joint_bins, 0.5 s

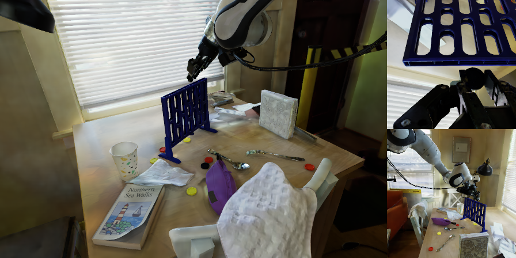R joints 22 31 -12 -104 18 171 -11, 781 132 276, 59 8 -80, -14 99 0, 29. Camera 174 731 510, 63 -61 -47, -72 -70 -6

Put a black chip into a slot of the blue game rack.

127 128 129 128 128 129 128 0
